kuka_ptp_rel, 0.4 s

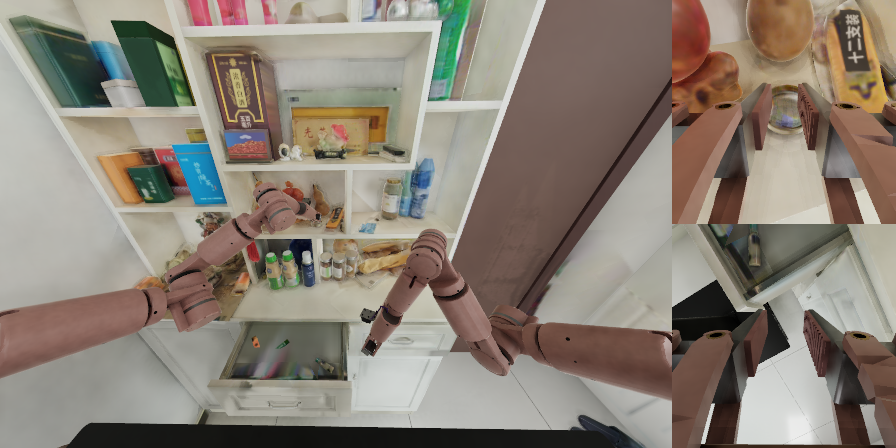R joints -47 99 69 -107 26 128 -3, 347 -82 82, 12 21 -97, 87 -49 0, 30. L joints -151 -101 127 -78 0 84 -45, 715 96 283, 77 -22 -60, -27 -96 1, 21. Torso joints 222. Base. Camera 49 -1 623, 88 2 -48, 1 -100 -1

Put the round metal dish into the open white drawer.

R: GRIP(31.4)
L: PTP_REL {A1 1.82, A2 2.32, A3 -0.73, A4 -4.94, A5 -0.57, A6 1.93, A7 1.18}
L: GRIP(20.2)
SET_base({forward 0.0, left 0.0, turn_left -0.06})
